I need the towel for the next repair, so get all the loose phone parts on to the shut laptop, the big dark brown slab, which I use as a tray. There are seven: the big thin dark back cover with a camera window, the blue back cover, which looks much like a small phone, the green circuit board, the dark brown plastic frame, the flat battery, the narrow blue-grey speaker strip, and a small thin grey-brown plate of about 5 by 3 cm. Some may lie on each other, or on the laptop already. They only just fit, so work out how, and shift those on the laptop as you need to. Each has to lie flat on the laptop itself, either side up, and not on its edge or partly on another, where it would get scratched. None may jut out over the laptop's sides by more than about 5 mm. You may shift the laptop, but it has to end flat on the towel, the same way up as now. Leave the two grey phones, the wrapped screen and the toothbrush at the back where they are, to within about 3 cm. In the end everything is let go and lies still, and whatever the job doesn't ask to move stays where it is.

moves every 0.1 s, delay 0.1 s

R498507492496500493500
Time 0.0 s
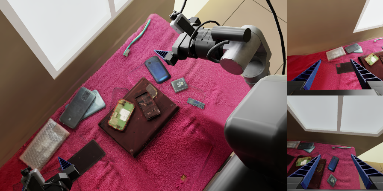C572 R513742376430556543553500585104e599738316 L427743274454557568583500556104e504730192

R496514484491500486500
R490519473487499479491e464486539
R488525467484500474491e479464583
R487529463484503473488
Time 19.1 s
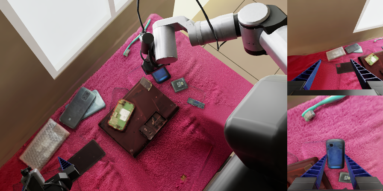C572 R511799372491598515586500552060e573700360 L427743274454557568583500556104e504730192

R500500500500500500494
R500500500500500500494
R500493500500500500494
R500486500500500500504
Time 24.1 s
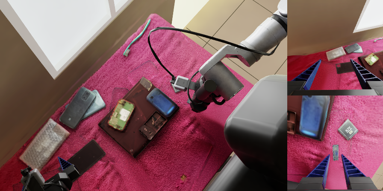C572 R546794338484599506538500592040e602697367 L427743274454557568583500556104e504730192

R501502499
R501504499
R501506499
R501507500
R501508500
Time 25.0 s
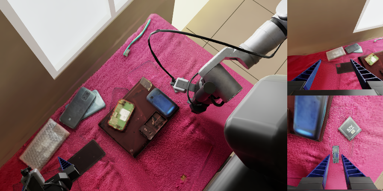C572 R546798337484599506538500592040e602699367 L427743274454557568583500556104e504730192

R500501500500500500494
R501500500499500500488
R500500500500500500488
R500500501500500500488
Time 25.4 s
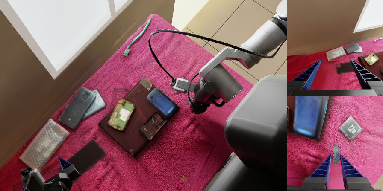C572 R546798337484599506538500593029e602699367 L427743274454557568583500556104e504730192

R499500499500500500488
R500500500500500500488
R500500500500500500489
R500500500500500500494
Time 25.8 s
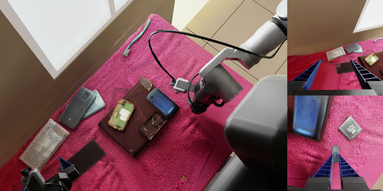C572 R546798337484599506538500593020e602699367 L427743274454557568583500556104e504730192

R500493500500500500494
R500486500500500500494
R496474500500501501504
R494466500
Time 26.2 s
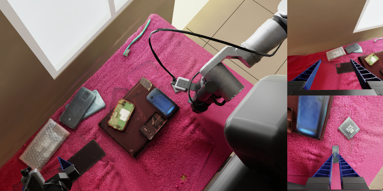C572 R546794337485599506538500592020e602698367 L427743274454557568583500556104e504730192

R472467498500505501500
R452471496501509501500
R436483495501511502500
R433495496501513501500e446521480
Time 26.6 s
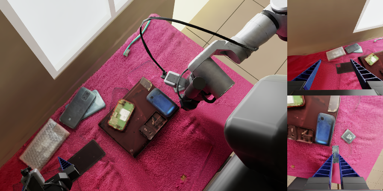C572 R533783336485599508547500588020e592696367 L427743274454557568583500556104e504730192

R434499496501514500500e446521474
R435499495501514501500
R449504497501511501500
R462509498501509500500
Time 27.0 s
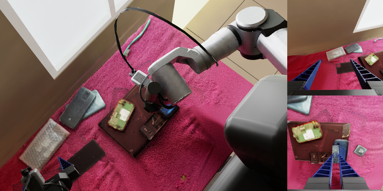C572 R507782333486598512562500578020e571702358 L427743274454557568583500556104e504730192

R481510500501505500500
R494507501
R501504501
hold
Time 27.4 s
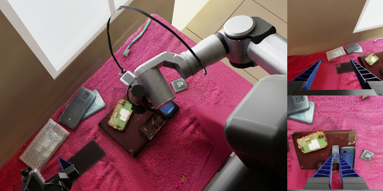C572 R500785334486598514567499574020e564703353 L427743274454557568583500556104e504730192

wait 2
R501503499
R501505498500501499500
R501507498
R501507500
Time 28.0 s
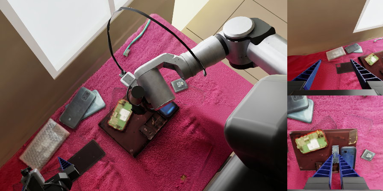C572 R500787333487598513567499574020e564704352 L427743274454557568583500556104e504730192

R501508501
R500508500
R500506500
R500503500
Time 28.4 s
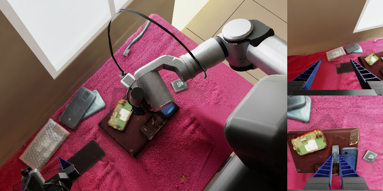C572 R500790333487598514568499574020e564705351 L427743274454557568583500556104e504730192

R500501500500500500514
R500501500500500500505
hold
hold
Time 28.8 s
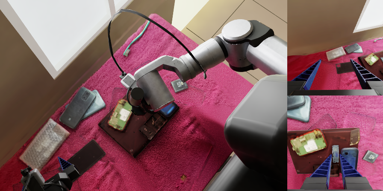C572 R500790333487598514568499574027e564705351 L427743274454557568583500556104e504730192

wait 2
R500497500
R500493500
R500487500
R499484500
